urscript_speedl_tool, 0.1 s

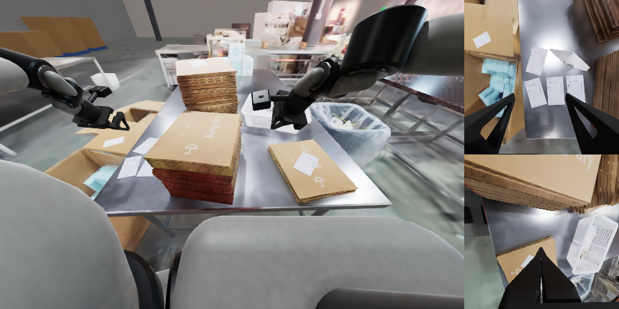R 133 234 346, -23 91 34, 0 -35 94, 0. L -455 291 427, -4 88 48, 100 6 -4, 88. Base. Camera 499, 0 72 69, 100 0 0

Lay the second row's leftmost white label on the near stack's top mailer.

speedl(in_tool([0.136, -0.033, -0.016, 0.03, -0.03, -0.05]), a=5) # right
rq_move(255) # right
speedl(in_tool([-0.207, -0.058, 0.210, 0.18, -0.04, -0.56]), a=5) # left
rq_move(3) # left
set_base([0.000, 0.000, 0.00])
